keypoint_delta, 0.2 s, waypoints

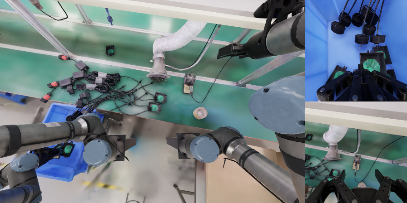R 315 335 306, -1 88 48, 100 0 2, 88. L -642 823 -88, 11 93 36, 96 -1 -27, 3. Camera 769, 1 95 31, 100 -2 0

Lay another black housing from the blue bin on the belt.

L499467494495500501504500499
